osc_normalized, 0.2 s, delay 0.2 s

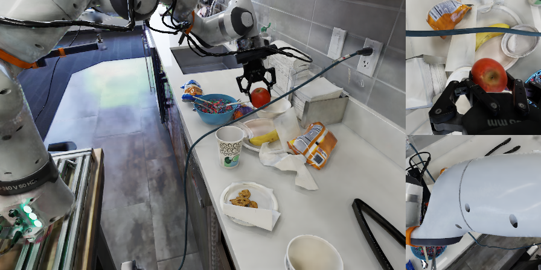R 695 290 113, 16 -36 -92, -95 20 -25, 68. Camera 299 -532 564, 17 81 -56, 97 -23 -3

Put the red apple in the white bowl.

[0.052, 0.036, 0.013, 0.006, 0.025, 0.227, 0.39]
